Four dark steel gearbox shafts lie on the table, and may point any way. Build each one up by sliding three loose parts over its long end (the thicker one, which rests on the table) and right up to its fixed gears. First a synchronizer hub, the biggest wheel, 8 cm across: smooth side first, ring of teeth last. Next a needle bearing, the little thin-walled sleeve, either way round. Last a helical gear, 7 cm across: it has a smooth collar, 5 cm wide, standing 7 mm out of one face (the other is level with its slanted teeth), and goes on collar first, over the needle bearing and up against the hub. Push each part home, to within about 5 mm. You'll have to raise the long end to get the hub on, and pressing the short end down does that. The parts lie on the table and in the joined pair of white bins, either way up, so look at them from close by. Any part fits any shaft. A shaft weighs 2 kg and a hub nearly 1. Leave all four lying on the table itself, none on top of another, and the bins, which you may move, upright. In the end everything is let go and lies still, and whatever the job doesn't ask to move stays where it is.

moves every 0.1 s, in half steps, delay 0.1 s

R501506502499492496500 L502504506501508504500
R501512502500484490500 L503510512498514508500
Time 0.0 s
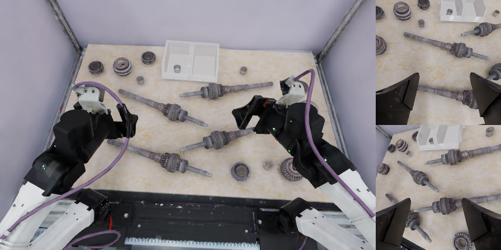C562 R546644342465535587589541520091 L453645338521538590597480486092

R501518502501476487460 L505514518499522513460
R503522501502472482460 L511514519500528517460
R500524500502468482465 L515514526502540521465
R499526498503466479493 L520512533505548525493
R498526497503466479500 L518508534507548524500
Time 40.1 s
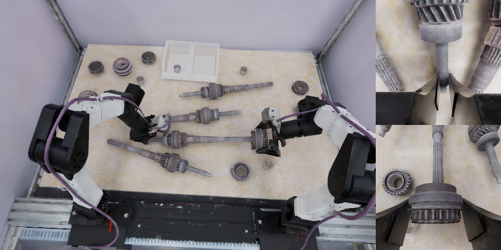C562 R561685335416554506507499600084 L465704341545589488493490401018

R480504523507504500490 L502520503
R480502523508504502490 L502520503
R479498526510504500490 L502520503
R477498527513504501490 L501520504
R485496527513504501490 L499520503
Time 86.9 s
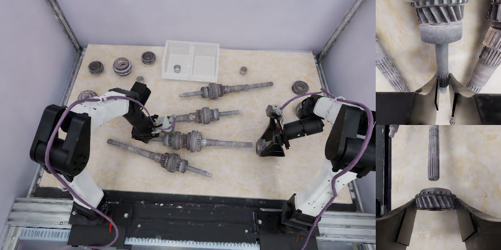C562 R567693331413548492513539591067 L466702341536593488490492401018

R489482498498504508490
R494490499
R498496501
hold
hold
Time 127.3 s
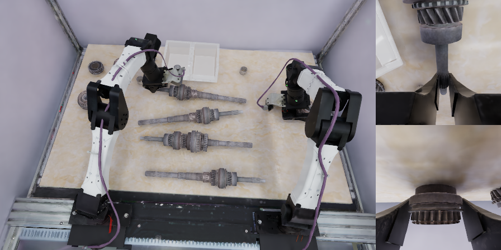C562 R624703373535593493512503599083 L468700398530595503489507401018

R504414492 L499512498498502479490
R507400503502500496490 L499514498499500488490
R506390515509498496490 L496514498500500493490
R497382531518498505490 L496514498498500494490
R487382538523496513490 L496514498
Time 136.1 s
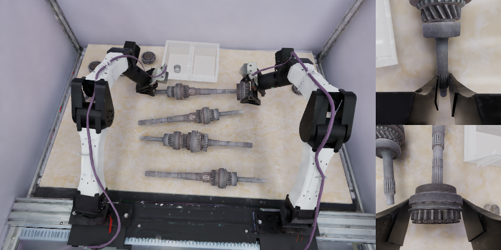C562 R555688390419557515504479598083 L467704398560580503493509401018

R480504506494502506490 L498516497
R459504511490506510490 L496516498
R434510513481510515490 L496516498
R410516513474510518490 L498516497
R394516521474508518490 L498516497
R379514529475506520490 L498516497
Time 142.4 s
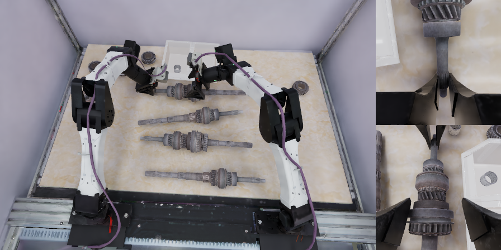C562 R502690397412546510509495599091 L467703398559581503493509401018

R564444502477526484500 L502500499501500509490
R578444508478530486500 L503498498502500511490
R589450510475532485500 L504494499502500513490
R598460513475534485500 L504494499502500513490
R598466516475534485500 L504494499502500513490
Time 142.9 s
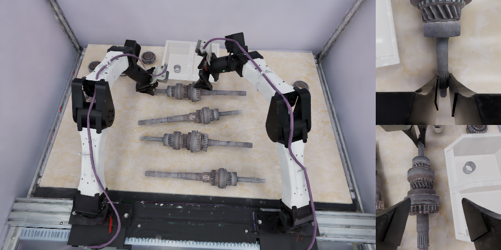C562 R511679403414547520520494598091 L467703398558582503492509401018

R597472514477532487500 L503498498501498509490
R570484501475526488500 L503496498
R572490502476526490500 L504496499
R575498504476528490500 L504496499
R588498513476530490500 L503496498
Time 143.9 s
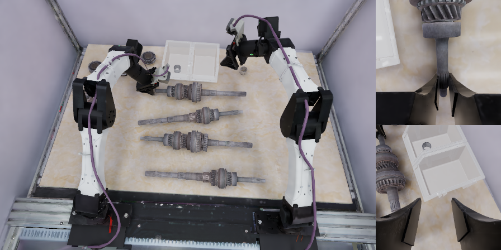C562 R538669418423547542543491590054 L467703398555583503491509401018

R575552522477528494500 L504496499
R575574522474530494500 L504496499
R581586530474532494500 L503496498
R566578523477528494500 L504496499
R570578525479530495500 L504496499
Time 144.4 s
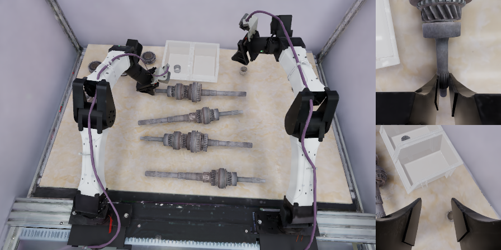C562 R550670425428547551554490584053 L467703398555583503491509401018

R570578525482530495500 L504496499
R571586529483530497500 L504496499
R558596518479526497500 L504496499
R546616503470524499500 L503496498
R529622490464520497500 L504496499
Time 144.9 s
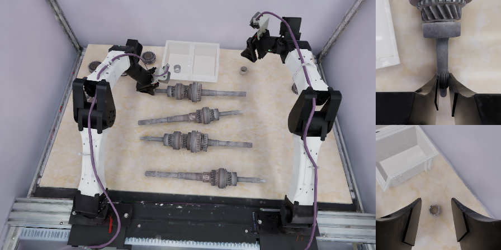C562 R562674433435545562563486576053 L467703398555583503491509401018

R520616484464516497500 L504496499
R517612482467514498500 L504496499
R515606480467514498500 L503496498
R516602477467514498500 L504496499
R517592479467514498500 L503496498
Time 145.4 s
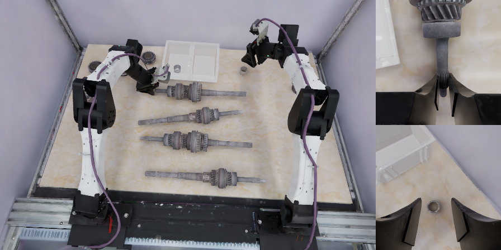C562 R563681433437547562565489575053 L467703398555583503491509401018

R517592479467514498500 L503496498
R517594479467514498500 L504496499
R519594478467514498500 L504496499
R519590478469514497500 L504496499
R518582476470512499500 L504496499
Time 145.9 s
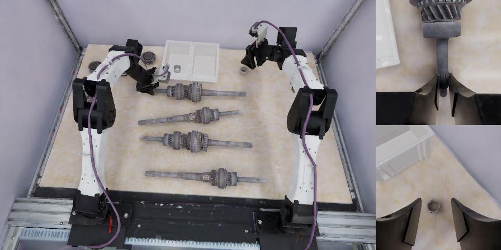C562 R563684433437548562566490574053 L467703398555583503491509401018

R518578476470512499500 L504496499
R515576475470512499500 L503496498
R514576474470512499500 L504496499
R512576475470510499500 L504496499
R512572475472510497500 L503496498
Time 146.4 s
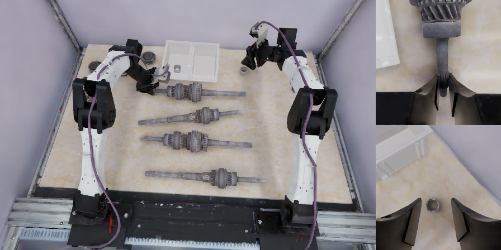C562 R564686433439549562567491573053 L467703398555583503491509401018

R509556477476506497500 L504496499
R505532479482504498500 L504496499
R502506484490502500500 L503496498
R500494493 L504496499
R499488498 L504496499
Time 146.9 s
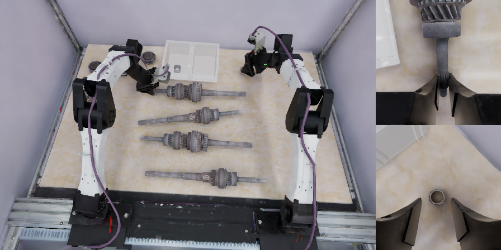C562 R566696430442557558570499571053 L467703398555583503491509401018

R498486501 L504496499
R498484501 L504496499
R498484504 L504496499
R498484504 L504496499
R498484504 L504496499
R498484504 L504496499
R498484504 L504496499
R499492506 L504496499
R497500507 L504496499
R497508509 L504496499
R495514511 L503496498
R493522512 L504496499
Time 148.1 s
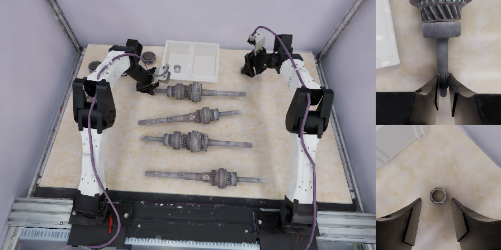C562 R566697429442558557570500571053 L467703398555583503491509401018

R493530512 L504496499
R492530510 L504496499
R491538508 L504496499
R490546507 L503496498
R490550507 L503496498
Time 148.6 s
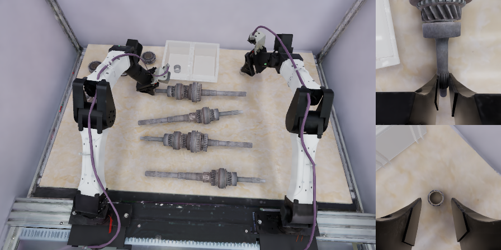C562 R566696431442556559570498571053 L467703398555583503491509401018

R490556507 L504496499
R490560507 L503496498
R490556507 L503496498
R492548506 L504496499
R492538506 L504496499
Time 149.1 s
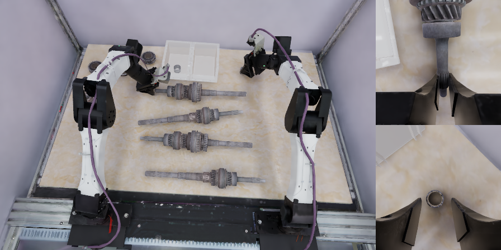C562 R566699431442556559570499571053 L467703398555583503491509401018

R493532507 L503496498
R493532507 L504496499
R492532506 L504496499
R492528506 L504496499
R492516503 L504496499
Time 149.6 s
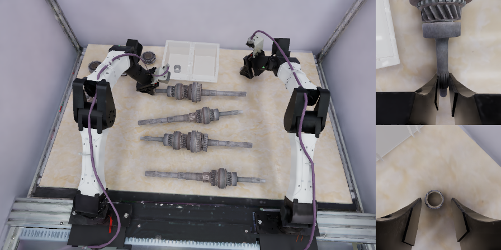C562 R566702431442557558571499571053 L467703398555583503491509401018

R493500504 L504496499
R494494502 L504496499
R497496502 L504496499
L504496499
L504496499
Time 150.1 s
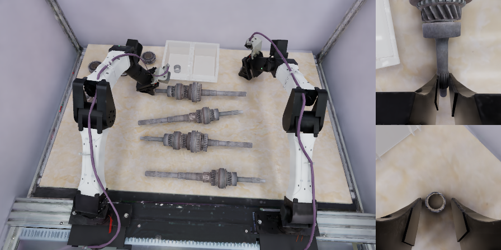C562 R565704432441556558570499571053 L467703398555583503491509401018

L504496499
L503496498
L504496499
L504496499
R502502499500500500467 L504496499
R502502499500500500467 L503496498
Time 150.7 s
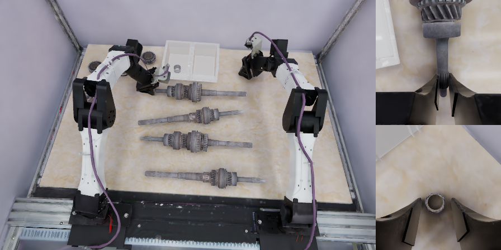C562 R565703432442556559570499571049 L467703398555583503492509401018

R502502499500500500475 L503496498
R502502499500500500490 L504496499
R502502499500500500490 L504496499
R502502499500500500490 L503496498
R500482500 L504496499
R501460502503500501490 L504496499
R511442481504502499490 L504496499
R522422458507502500490 L504496499
R533422432507504500490 L504496499
R541418421512504499490 L504496499
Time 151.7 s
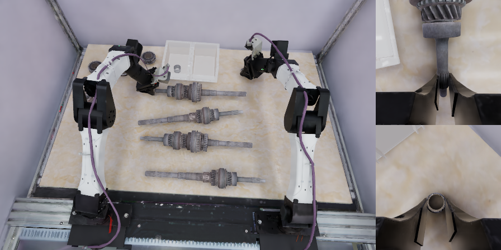C562 R565703425442558556570502571031 L467703398555583503492509401018

R547418430519504499490 L503496498
R547426434519504499490 L503496498
R542438433516502499490 L504496499
R536446428516498499490 L504496499
R525450447514496500490 L504496499
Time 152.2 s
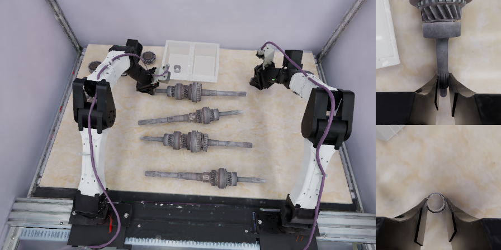C562 R574698409445559560575501567031 L467703398555583503492509401018

R523452445514496500490 L504496499
R524454443514496500490 L504496499
R527460422512496499490 L504496499
R522458439512496499490 L504496499
R524456443513496501490 L504496499
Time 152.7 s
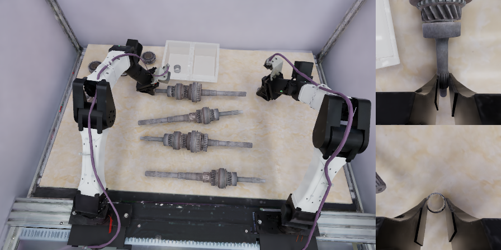C562 R579697397447559560576502565031 L467703398555583503492509401018

R525460440513494501490 L504496499
R526470417510494500490 L504496499
R519470436510494500490 L504496499
R519468436512494499490 L503496498
R518468434513494501490 L503496498
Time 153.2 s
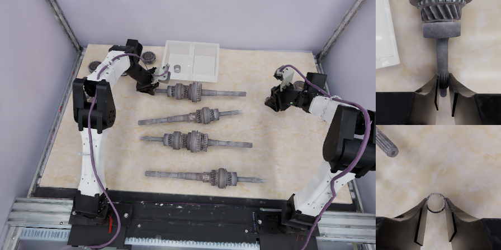C562 R585696385448559562577501563031 L467703398555583503492509401018

R522476415510494500490 L504496499
R539476415515498497490 L504496499
R548472424523500494490 L504496499
R541476439523500494490 L503496498
R522498454515498497490 L503496498
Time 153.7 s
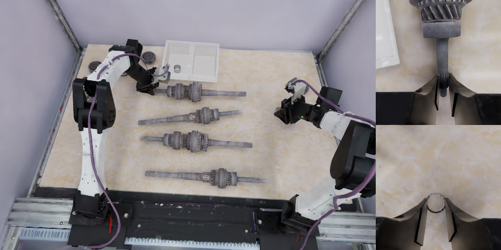C562 R593695370452557566580497560031 L467703398555583503492509401018

R504512471510494500490 L504496499
R492524474504492502490 L503496498
R490520478502492503490 L504496499
R492520481501494504490 L503496498
R492522481499494506490 L504496499
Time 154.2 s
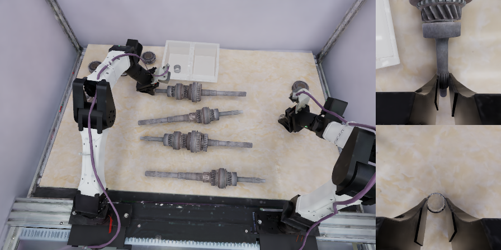C562 R595697365454556569581495559031 L467703398555583503492509401018

R491526480497494507490 L504496499
R492526477497494507490 L504496499
R491522480497494507490 L503496498
R491520480499494506490 L504496499
R490518482499494506490 L504496499
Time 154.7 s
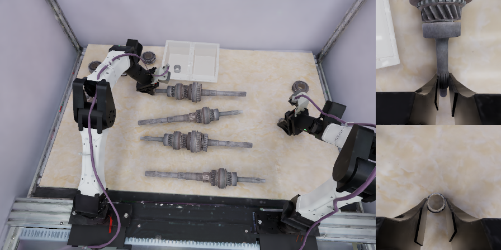C562 R596701363453557567581497559031 L467703398555583503492509401018

R489518481499494506490 L504496499
R489514483499494506490 L503496498
R490508485501494504490 L504496499
R491504487501494504490 L504496499
R489504488501494504490 L504496499
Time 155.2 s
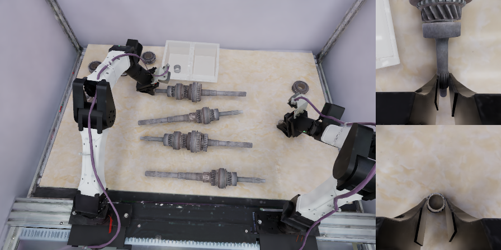C562 R596703362453558567581498559031 L467703398555583503492509401018

R489504488501494504490 L503496498
R489504488502494506490 L504496499
R492504488501496504490 L504496499
R493504490 L504496499
R496504493 L503496498
R497504495 L504496499
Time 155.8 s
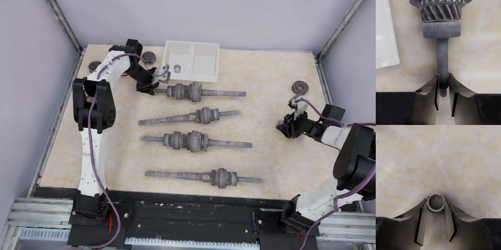C562 R595703362451556567580498560031 L467703398555583503492509401018

R497504495 L504496499
R499504496 L503496498
R499504496 L503496498
R499504496 L504496499
R499504496 L503496498
R499502496 L504496499
R499502496 L504496499
R499502496 L504496499
R499502496 L503496498
R499502496 L504496499
R499502496498500501518 L504496499
R499502496498500501518 L504496499
R499502498498500501516 L504496499
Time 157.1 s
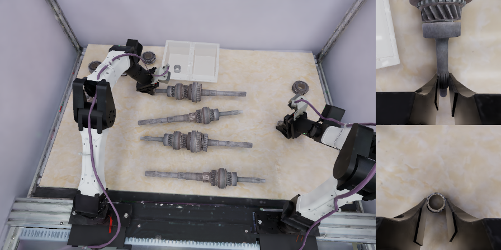C562 R594704360449556565579500561047 L467703398555583503492509401018

R504496507 L504496499
R506496508 L504496499
R504496507 L504496499
R504496507 L504496499
R506496506494502494500 L503496498
R507496503488502489500 L503496498
R507498500480502485500 L504496499
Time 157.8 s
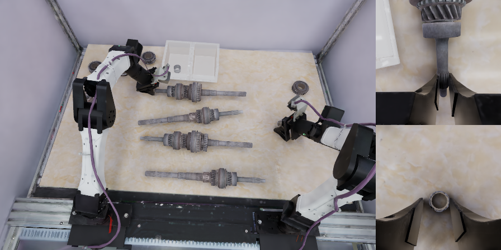C562 R594704360450557565579501561048 L467703398555583503492509401018

R505498497476502482500 L503496498
R505496489467502476500 L504496499
R506496484461504471500 L504496499
R508496480461504471500 L503496498
R509494482465504473500 L503496498
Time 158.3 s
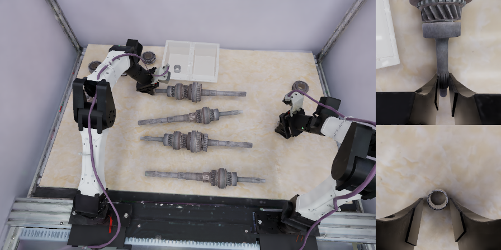C562 R595704359459575552580503559048 L467703398555583503492509401018

R512492482469504475500 L504496499
R513492487473502477500 L504496499
R509492492469502475500 L504496499
R506496494464500471500 L504496499
R504498495457500469500 L503496498
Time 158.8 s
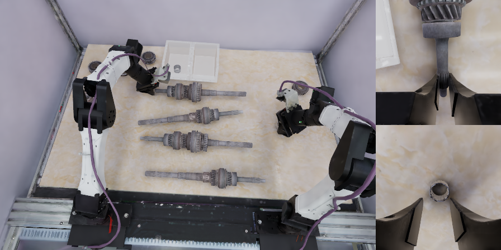C562 R596702357471588537581502559048 L467703398555583503492509401018

R503500491453502467500 L504496499
R506500484452504465500 L504496499
R508500480451506463500 L504496499
R508498480451506463500 L503496498
R509496482451506463500 L504496499
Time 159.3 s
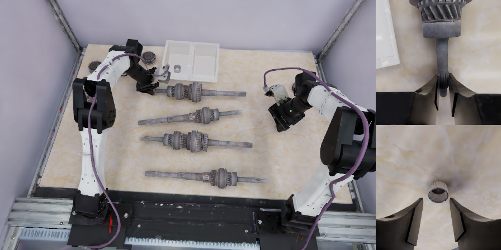C562 R596702357487598515579501561048 L467703398555583503492509401018

R509496482450506462500 L503496498
R510496479450506462500 L504496499
R508500476447504461500 L504496499
R508500473447504461500 L504496499
R507502478459504468500 L504496499
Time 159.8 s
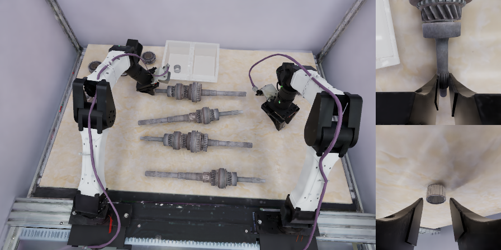C562 R596703359506599489579501561048 L467703398555583503492509401018

R505502482469502475500 L504496499
R504498488480502482500 L504496499
R502496499485502486500 L504496499
R499500506489500488500 L504496499
R497504507490500490500 L504496499
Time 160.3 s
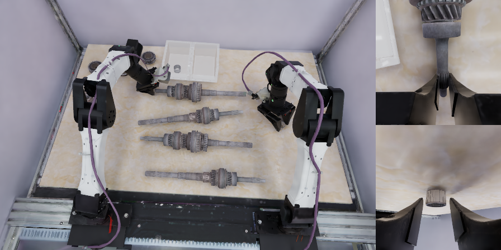C562 R597705359517595475580502560048 L467703398555583503492509401018

R497506502490500490500 L504496499
R498502497492500491500 L504496499
R499498496494500492500 L503496498
R498496494496500493500 L504496499
R499494496496500493500 L503496498
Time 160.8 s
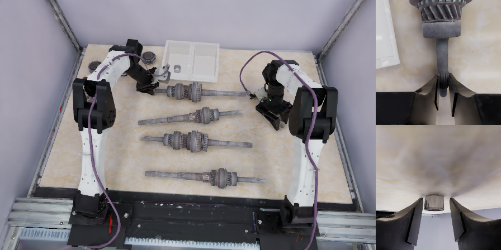C562 R596706360519594473579502561048 L467703398555583503492509401018

R499494496496500493500 L504496499
R499494496496500493500 L504496499
R499496496497500495500 L504496499
R499500496 L503496498
L503496498
